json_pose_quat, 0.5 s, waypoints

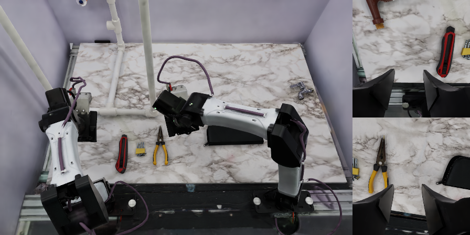R 240 46 113, 47 9 -88, 24 -97 3, 52. L 204 374 125, 42 1 -91, 1 -100 0, 53. Camera -193 82 942, 50 -2 -86, -2 -100 1
{"right": {"position": [0.240, 0.046, 0.113], "rotation": [0.016, -0.962, -0.118, -0.246], "gripper": 0.052}, "left": {"position": [0.204, 0.374, 0.125], "rotation": [0.003, -0.977, -0.003, -0.214], "gripper": 0.053}}

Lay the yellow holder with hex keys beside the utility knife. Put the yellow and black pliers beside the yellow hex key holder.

{"right": {"position": [0.239, 0.023, 0.123], "rotation": [0.034, -0.960, -0.171, -0.220]}, "left": {"gripper": 0.054}}
